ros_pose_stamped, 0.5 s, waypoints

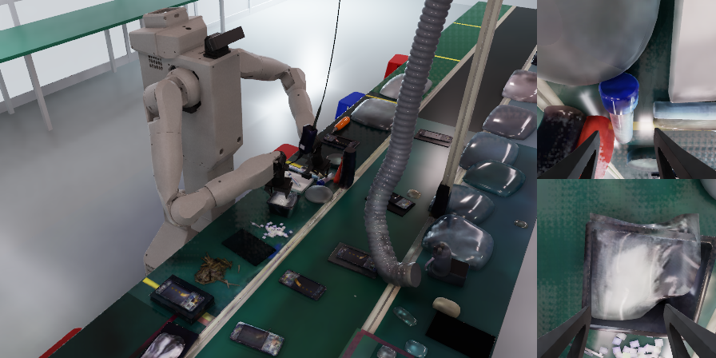R 339 65 91, -7 21 -97, 96 28 -1, 65. L 395 361 57, 13 35 -93, -99 15 -8, 48. Camera 1213 -1355 1318, -45 69 -56, 84 55 0
right_pose: {position: {x: 0.3385, y: 0.0655, z: 0.0910}, orientation: {x: -0.598, y: -0.794, z: -0.064, w: 0.093}}
right_gripper: {position: 0.0653}
left_pose: {position: {x: 0.3952, y: 0.3611, z: 0.0571}, orientation: {x: -0.644, y: 0.742, z: 0.092, w: 0.165}}
left_gripper: {position: 0.0480}

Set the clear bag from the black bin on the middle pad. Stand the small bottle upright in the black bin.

right_pose: {position: {x: 0.3335, y: 0.0645, z: 0.0450}, orientation: {x: -0.599, y: -0.797, z: -0.044, w: 0.066}}
right_gripper: {position: 0.0658}
left_pose: {position: {x: 0.4062, y: 0.3603, z: 0.0253}, orientation: {x: -0.650, y: 0.736, z: 0.095, w: 0.162}}
left_gripper: {position: 0.0484}
